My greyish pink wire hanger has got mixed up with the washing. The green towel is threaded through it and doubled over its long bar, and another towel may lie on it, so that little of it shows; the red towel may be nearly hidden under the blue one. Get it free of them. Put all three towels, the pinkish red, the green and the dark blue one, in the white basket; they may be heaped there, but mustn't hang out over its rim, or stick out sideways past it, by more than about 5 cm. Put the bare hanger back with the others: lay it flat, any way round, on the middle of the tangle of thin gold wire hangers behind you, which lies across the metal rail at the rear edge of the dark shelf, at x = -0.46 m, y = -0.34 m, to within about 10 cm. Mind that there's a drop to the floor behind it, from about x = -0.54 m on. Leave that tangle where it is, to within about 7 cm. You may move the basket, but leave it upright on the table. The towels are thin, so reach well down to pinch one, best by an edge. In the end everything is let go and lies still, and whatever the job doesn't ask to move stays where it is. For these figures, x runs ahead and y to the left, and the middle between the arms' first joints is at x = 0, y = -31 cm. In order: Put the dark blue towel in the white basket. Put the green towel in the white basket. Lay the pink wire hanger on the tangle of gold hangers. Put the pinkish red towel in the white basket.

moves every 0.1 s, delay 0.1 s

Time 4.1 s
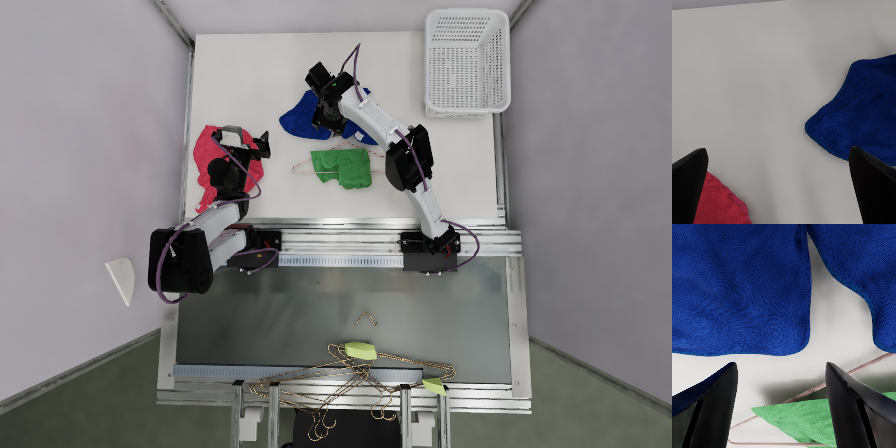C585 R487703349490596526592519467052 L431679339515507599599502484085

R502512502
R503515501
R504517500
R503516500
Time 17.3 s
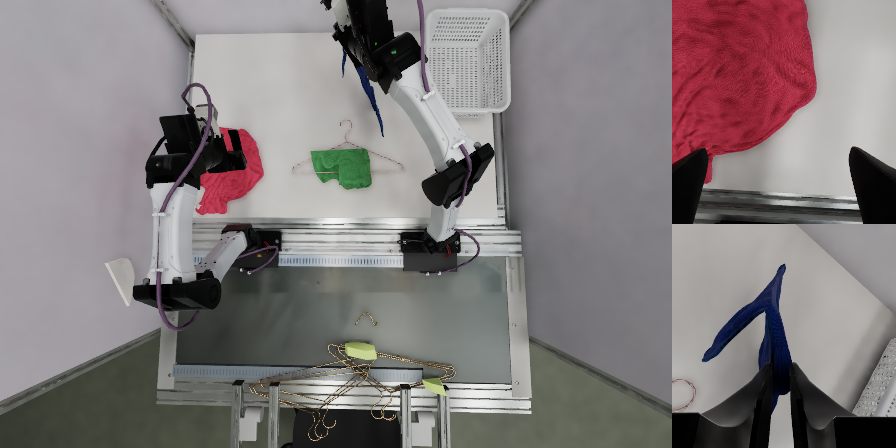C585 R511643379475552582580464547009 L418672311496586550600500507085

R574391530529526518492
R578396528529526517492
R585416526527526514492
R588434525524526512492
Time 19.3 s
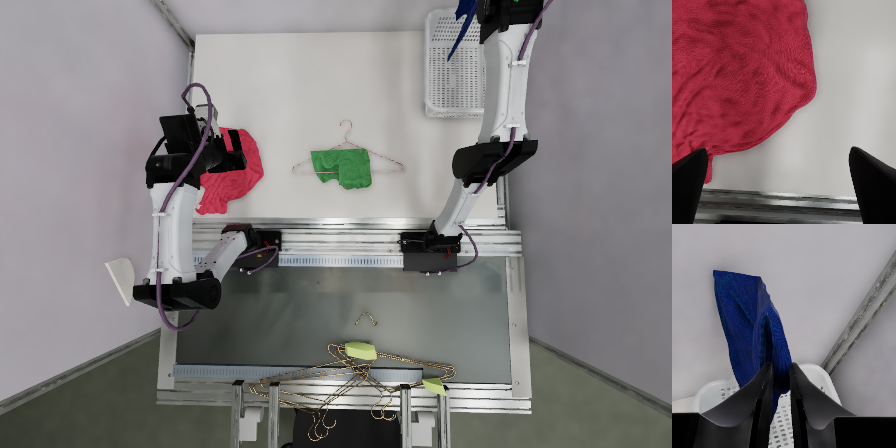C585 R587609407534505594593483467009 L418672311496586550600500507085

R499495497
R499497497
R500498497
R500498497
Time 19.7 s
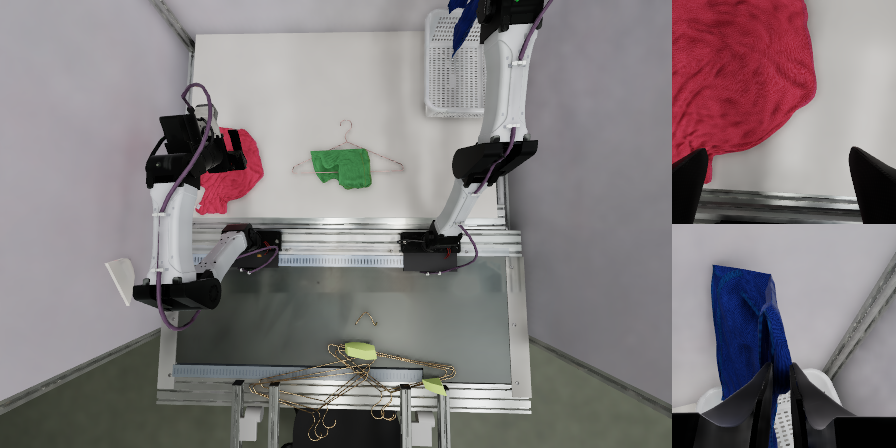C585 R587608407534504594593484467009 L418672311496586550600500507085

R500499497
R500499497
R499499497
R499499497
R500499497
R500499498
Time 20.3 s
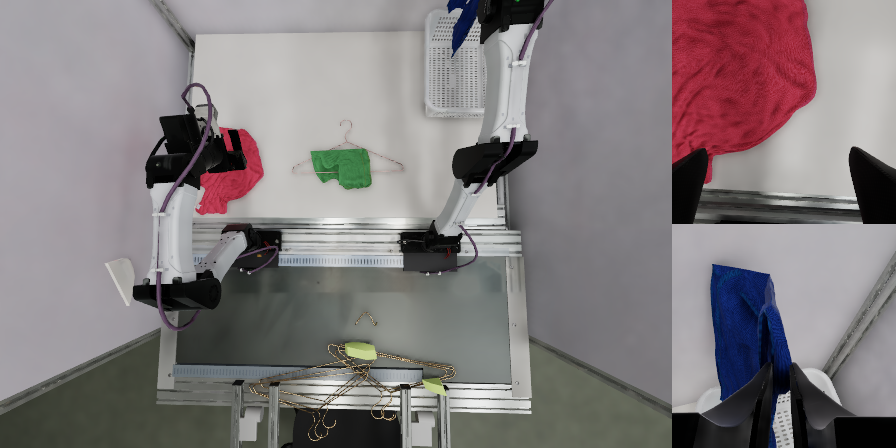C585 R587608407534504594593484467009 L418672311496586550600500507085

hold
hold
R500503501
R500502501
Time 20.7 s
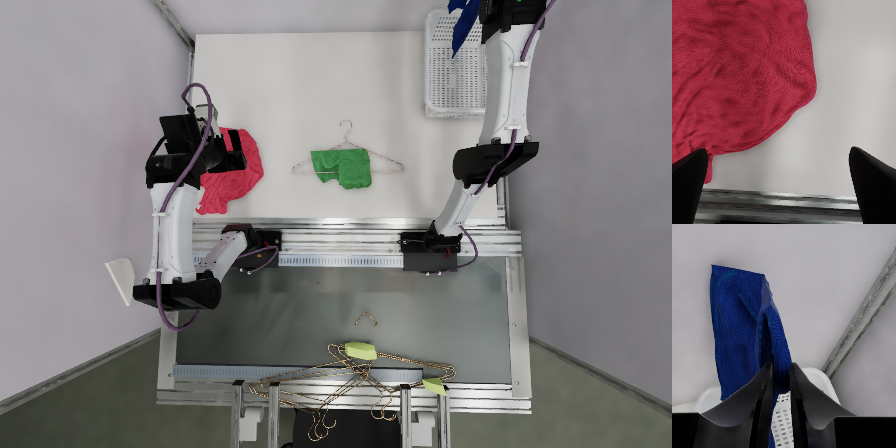C585 R587607406534504594593484467009 L418672311496586550600500507085

R500502501
R500502501
R500502501
R500502501
R508510497499496503492
R516518493498492506492
R526536488497486511492
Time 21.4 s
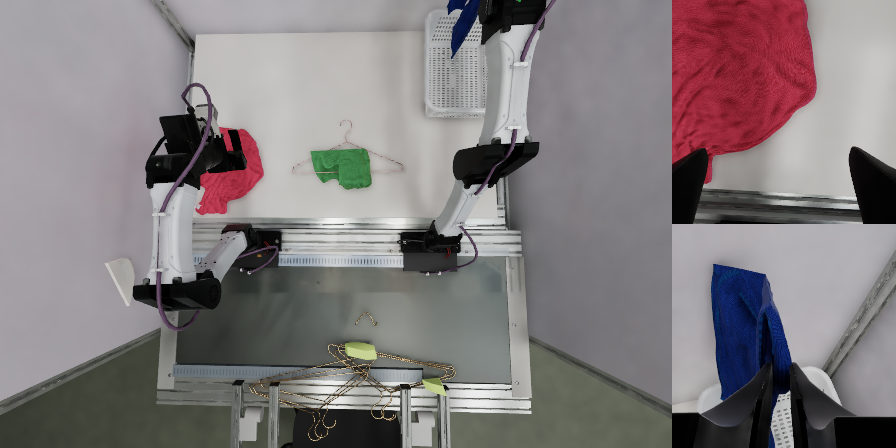C585 R586609406533506594594484469009 L418672311496586550600500507085

R535544485498484515492
R530555487498484515492
R518563491498485514492
R503567495496487511492
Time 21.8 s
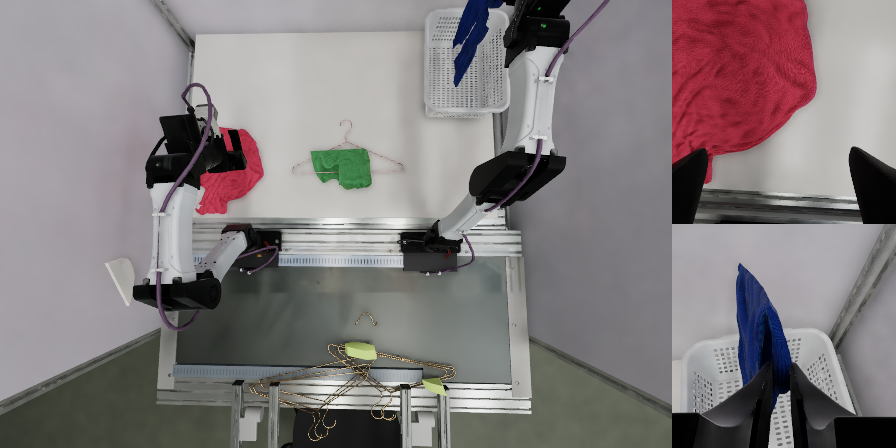C585 R601625399523517596597493478009 L418672311496586550600500507085

R493569496493490508492
R492565493488493506492
R494563488484496505492
R494563485479498505492
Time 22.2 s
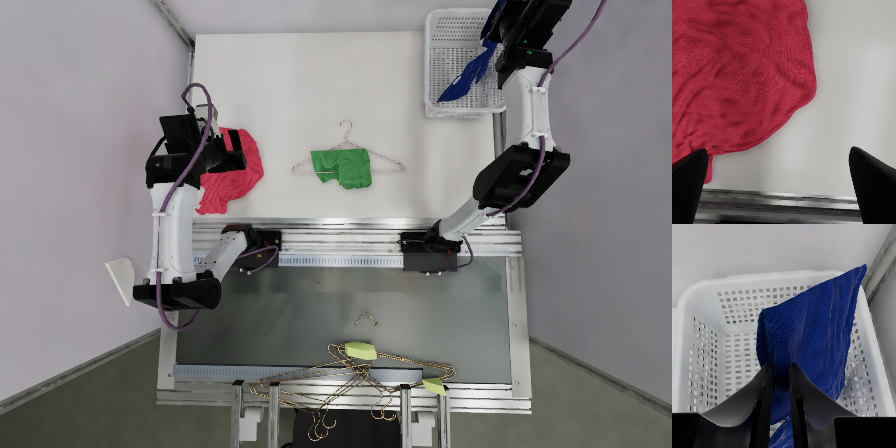C585 R600646396513530595599499486009 L418672311496586550600500507085

R493577480471499505492
R492589479464500505492
R492597481461500506492
R489607486457500506492
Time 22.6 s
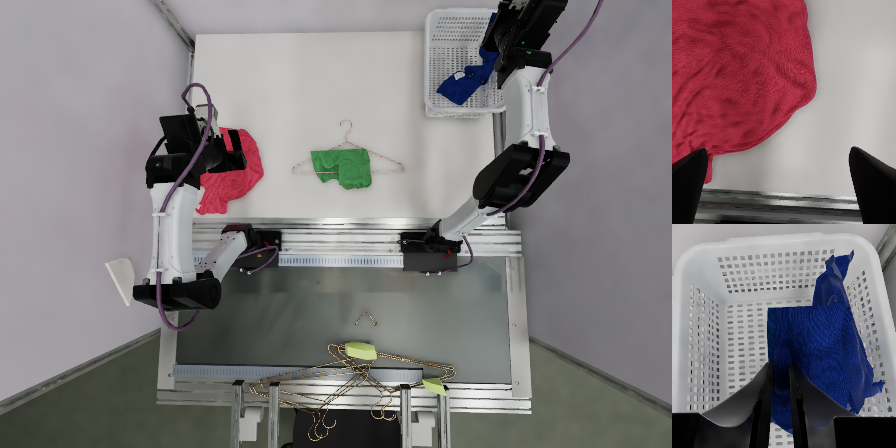C585 R599652394512541591599500487009 L418672311496586550600500507085

R486619484452500506492
R486623481450501506492
R486623475449501506492
R488609470454501505492
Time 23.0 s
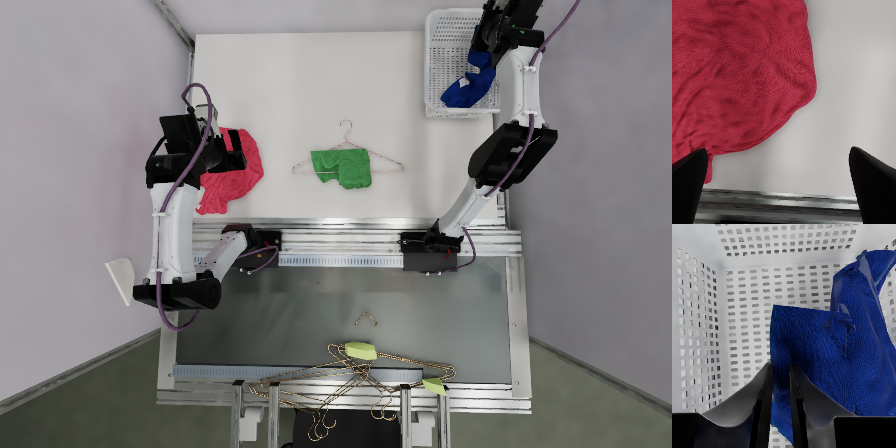C585 R596668399509561579599500489009 L418672311496586550600500507085

R492590467460502504492
R494562469470502503532
R496536478481502502532
R498524484488502501527
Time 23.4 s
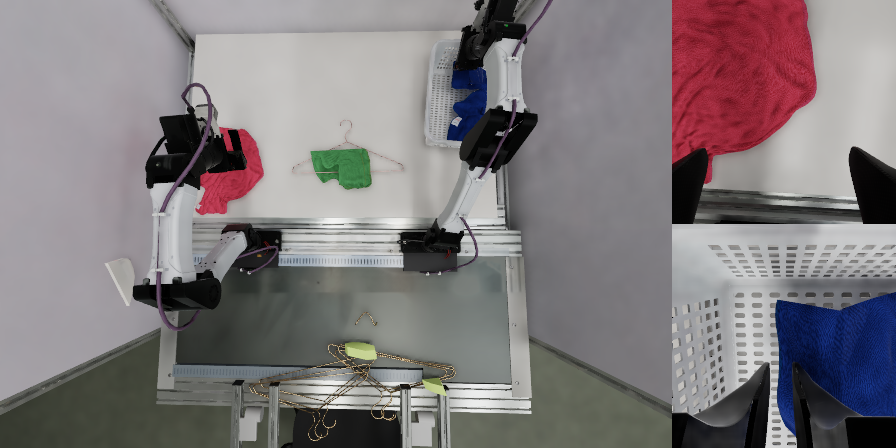C585 R594688395506582557599501489025 L418672311496586550600500507085

R499522487491501500500
R499524489491501500500
R499523490492501500500
R498522491492501500500
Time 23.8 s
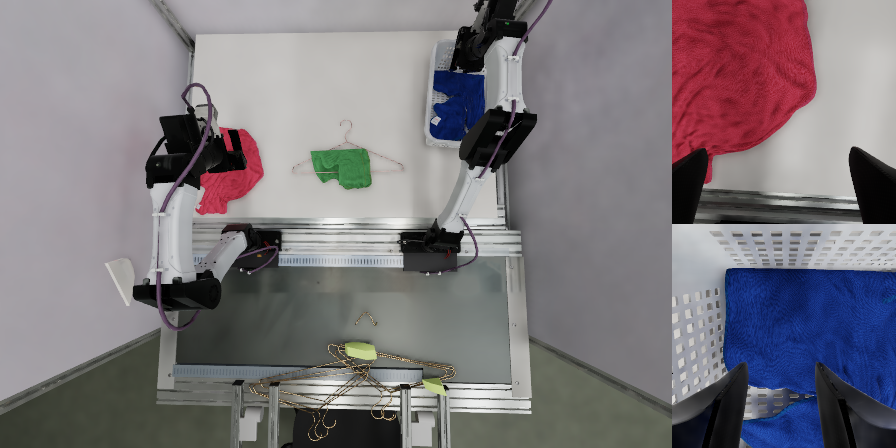C585 R594688393506584554599500488039 L418672311496586550600500507085

R498520494494501500500
R498514496496500500500
R499505499
hold
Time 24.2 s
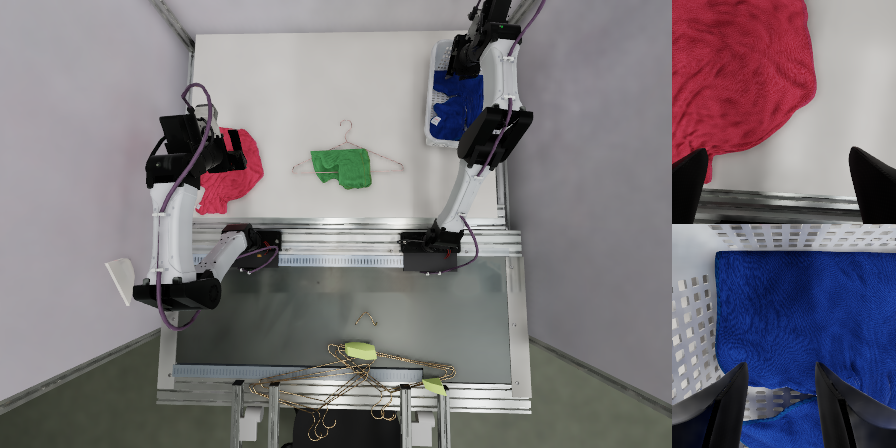C585 R593694391507587549599499487039 L418672311496586550600500507085

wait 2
R500486500502500500500
R500474499503500500500
R495452493505499501510
R490430489507499501510
R476422477507498503510
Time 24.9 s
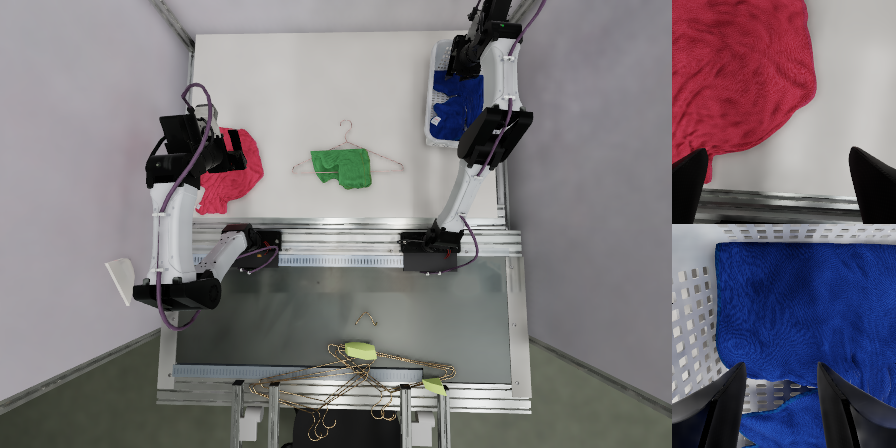C585 R593692389507588547599499487045 L418672311496586550600500507085

R463418468507496505500
R447433453504495508500
R438456441498494510500
R431480433492493512500
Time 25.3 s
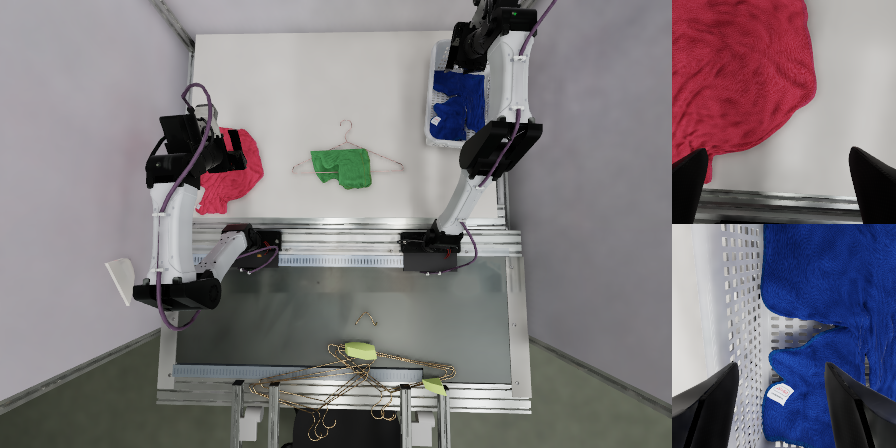C585 R583673380503586551600502490051 L418672311496586550600500507085

R429491433490494512500
R426496431489494512500
R425496428489495512500
R428501430490496511500
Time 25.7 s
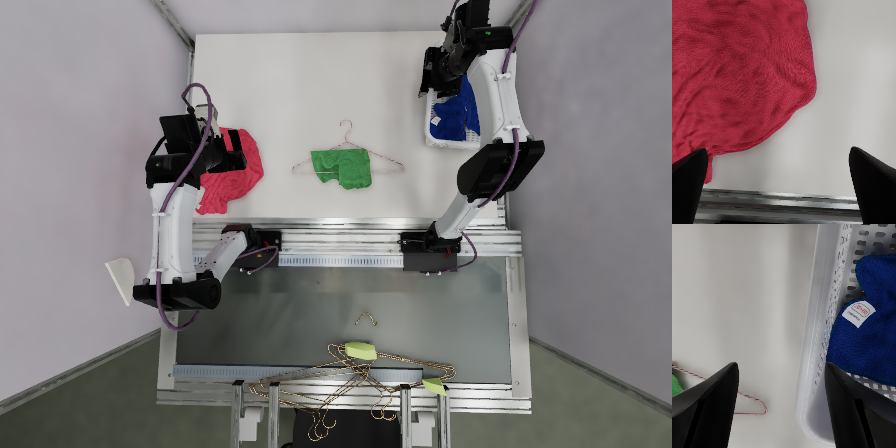C585 R562673359492592539600510498051 L418672311496586550600500507085

R433508433491497511500
R439522438491498509500
R441532445493499508500
R445539454495500508500
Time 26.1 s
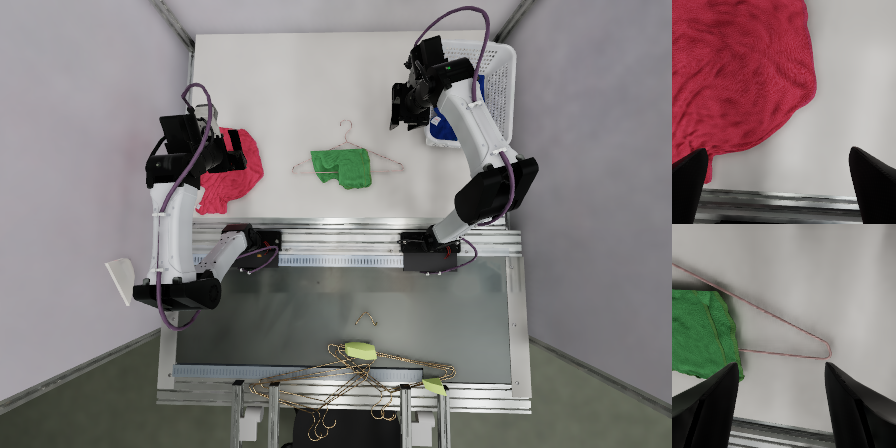C585 R542679337485595526599515503051 L418672311496586550600500507085

R447541460497500508500
R455540471500501508500
R460539479502502507500
R471529490504503507500
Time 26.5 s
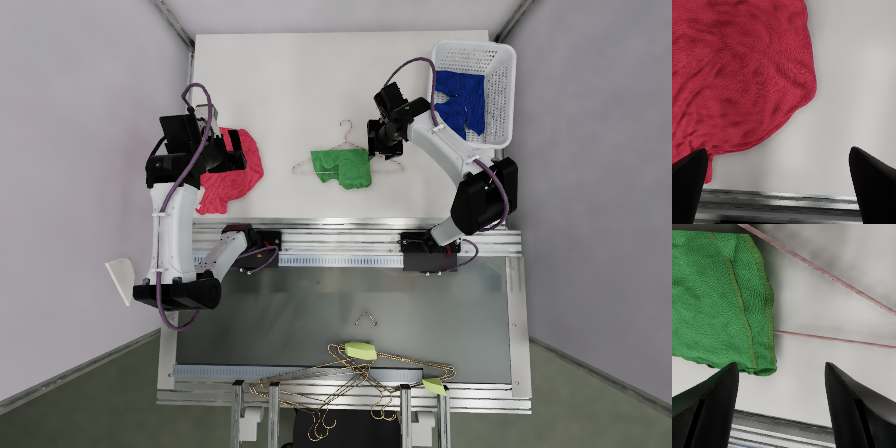C585 R528696321483597516599516504051 L418672311496586550600500507085

R479522499505503506500
R487511505504503506500
R492505506503502505500
R494502504502501503500
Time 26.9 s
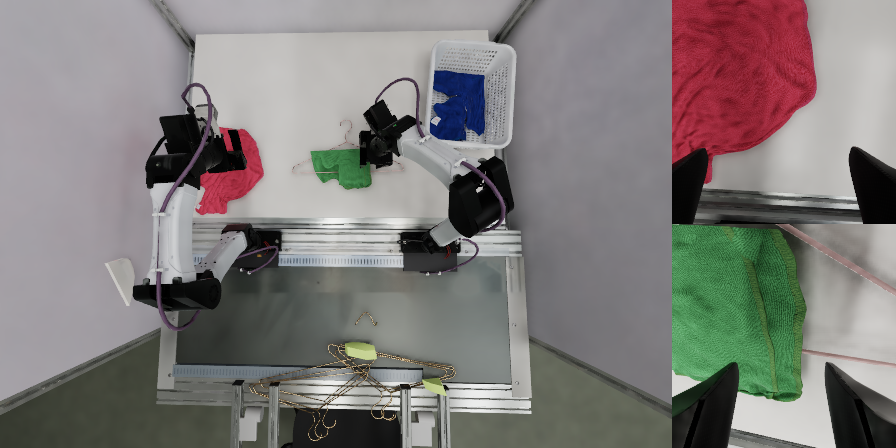C585 R522702318480596519598520503051 L418672311496586550600500507085

R496502501
R498502499
R498503498
R499502498
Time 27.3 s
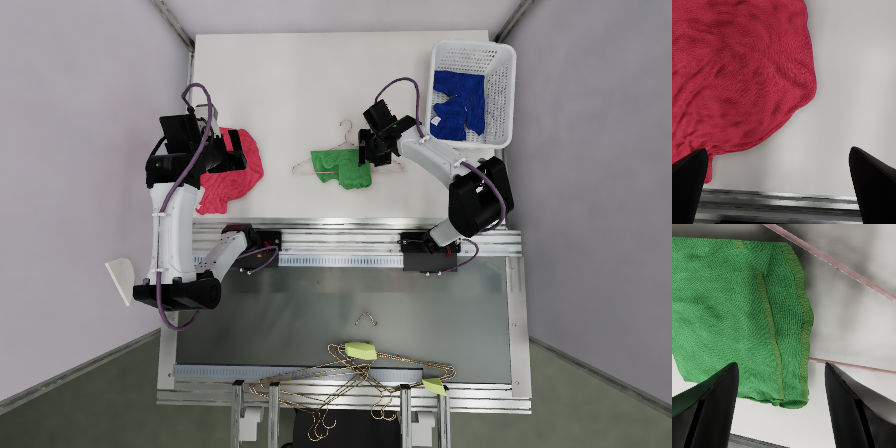C585 R522702319478595521598522503051 L418672311496586550600500507085

R499502499
hold
hold
hold
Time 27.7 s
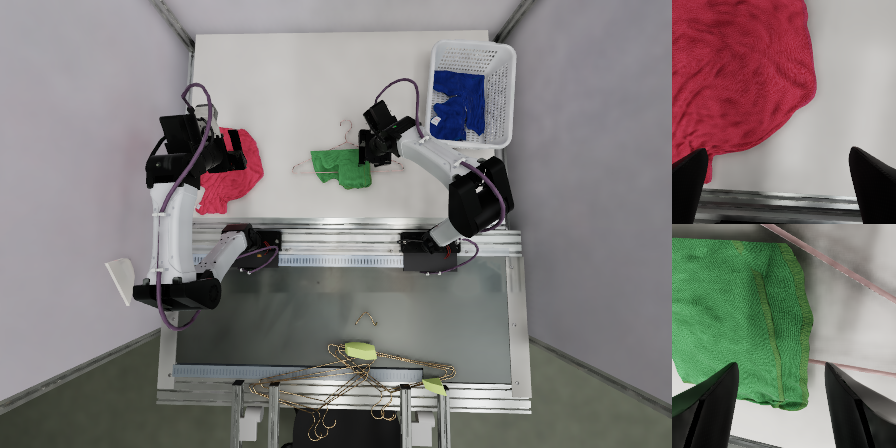C585 R522703319478595521598522502051 L418672311496586550600500507085

hold
R501505501
R502510503
R502514503
R502515503
R502514504
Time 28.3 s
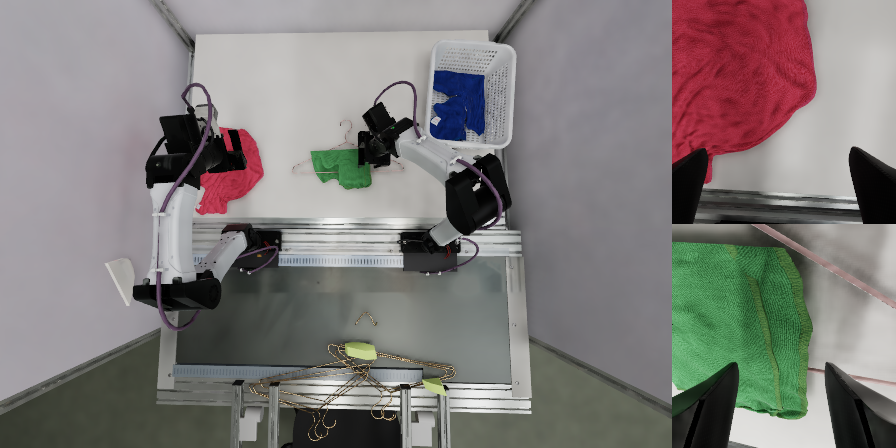C585 R521706319479596520598521502051 L418672311496586550600500507085

R501513505
R501514505
R503516503
R504518502
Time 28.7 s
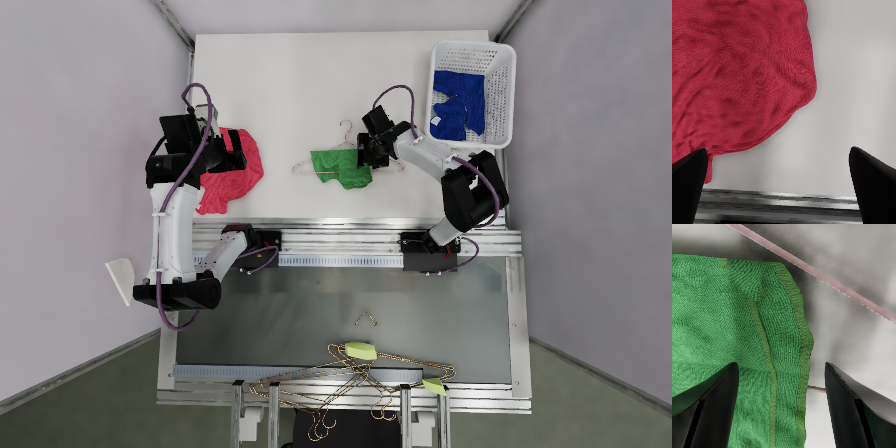C585 R521709320477595521597523503051 L418672311496586550600500507085

R505520501
R506519500499500498460
R506519500499500498460
R508518498498500497460
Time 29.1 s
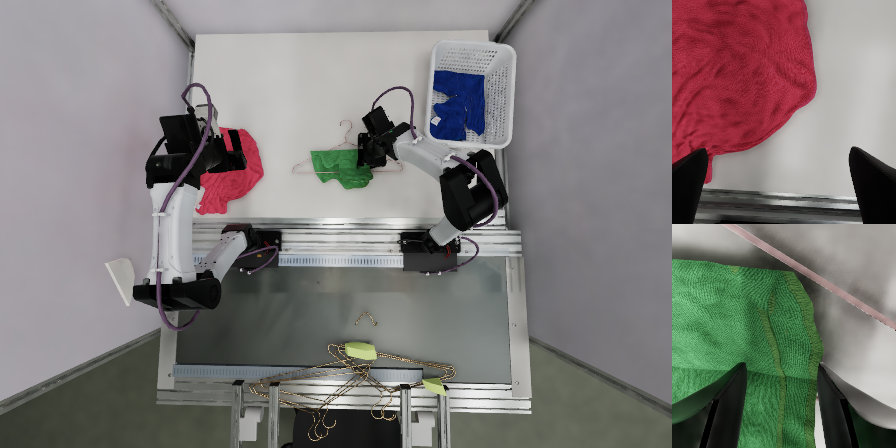C585 R519710321473594522596527503032 L418672311496586550600500507085

R512520494497500494477
R513519493497500493482
R513518493497500493482
R513518493497500493483
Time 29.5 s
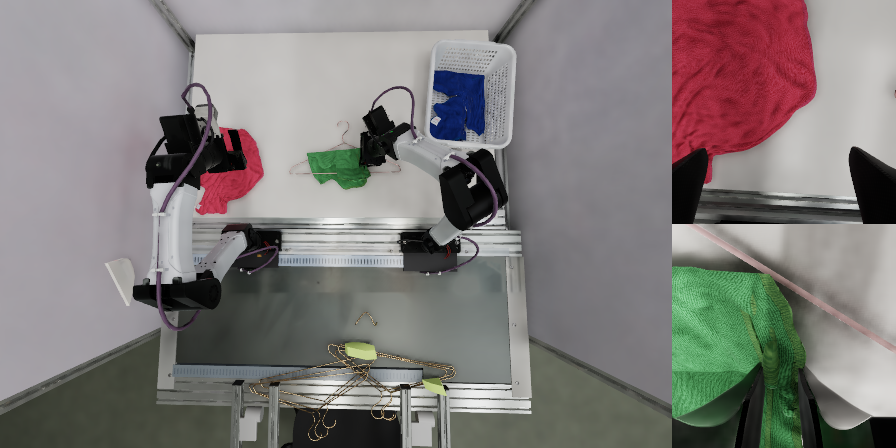C585 R518710321472593523596528504018 L418672311496586550600500507085

R513517493496500493490
R513517493496500493490
R513517493496500493490
R513517493496500493490
R513517493496500493490
R513517493497500493490
R513517493497500493490
R513517493497500493490
R512510494502501493490
R511502496508501494490
R508486499521501494490
R506470502532501494490
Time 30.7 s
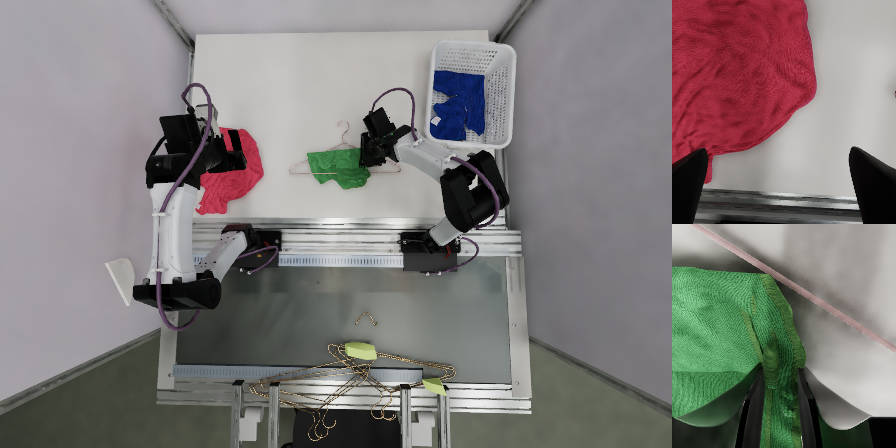C585 R518710321471592527596529505018 L418672311496586550600500507085

R503458506540501495490
R501450513546502497486
R498448520547503498489
R495441528549504501490
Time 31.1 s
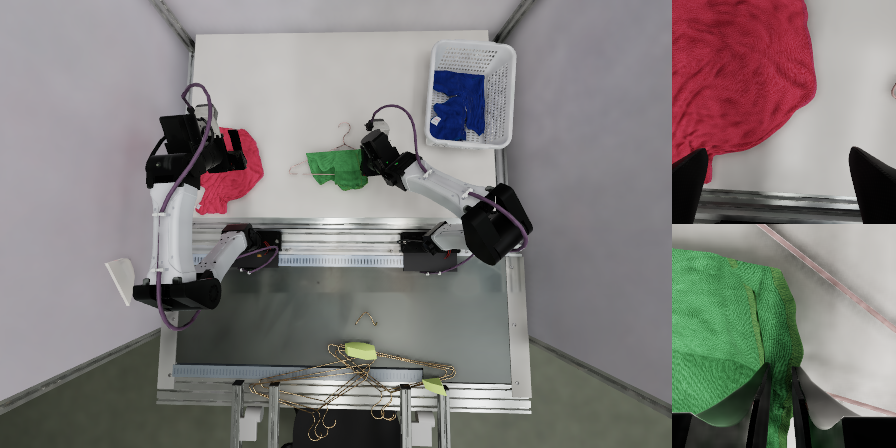C585 R518703317472580553596522517011 L418672311496586550600500507085

R491428534547505503490
R490418537544506505490
R488406537537507506490
R488399534530507507490
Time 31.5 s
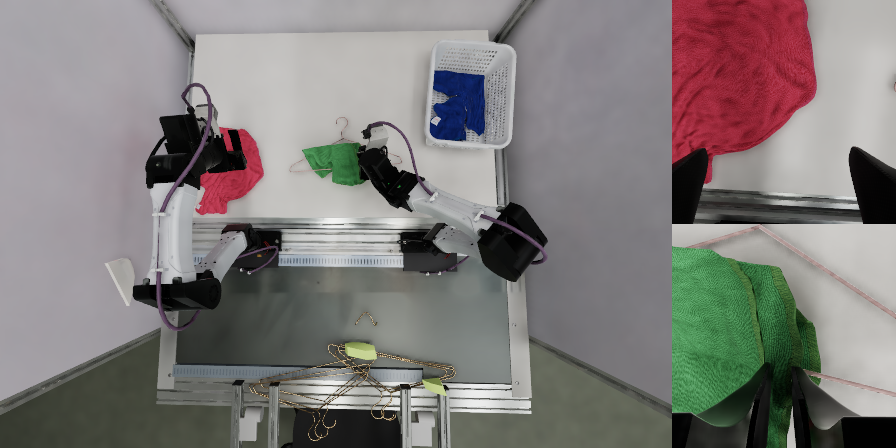C585 R515691319471558576596514526011 L418672311496586550600500507085

R489407529521507506490
R491418523515506505490
R499446514509505502490
R504468507506504499490
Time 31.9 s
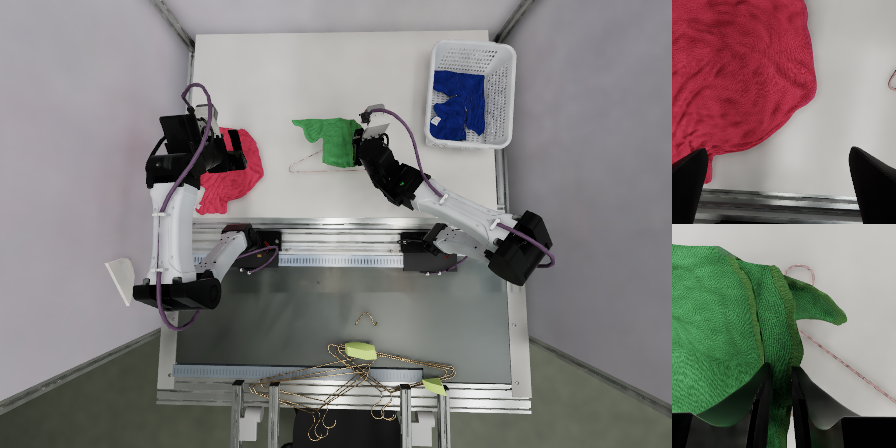C585 R510670327470541586595516525011 L418672311496586550600500507085

R506479505505503499490
R505479505505503500490
R503477506506503502490
R503476507506503502490
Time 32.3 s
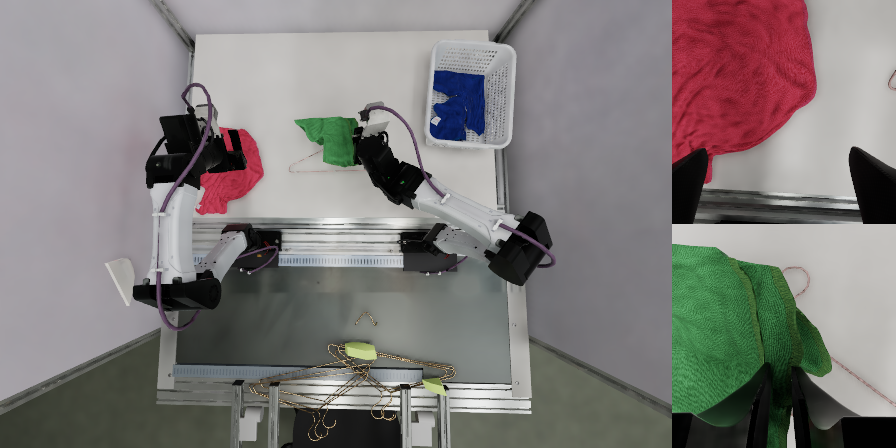C585 R511670326472543586596513525011 L418672311496586550600500507085

R502476507506503503490
R501478505505502503490
R501486503503501502490
R500495502
